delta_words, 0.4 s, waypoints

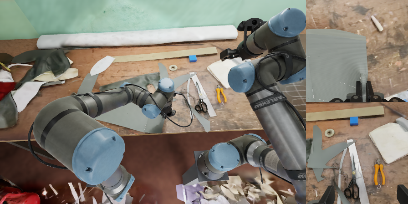R 349 529 551, -1 87 50, 100 -1 3, 88. L 51 890 443, 2 100 -1, 96 -3 -29, 8. Camera 967, -2 85 52, 100 2 0

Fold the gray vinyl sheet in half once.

L left 81 up 98 away 26 tipnear 1 tipright 4 close 8
